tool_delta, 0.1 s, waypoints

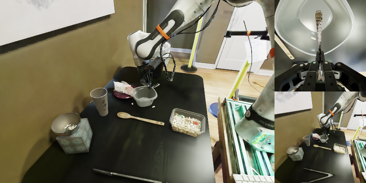R 66 499 720, 27 96 -12, 50 -3 87, 6. Camera 637, -2 59 80, 100 3 0

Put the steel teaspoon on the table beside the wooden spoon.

R486492492504497500494
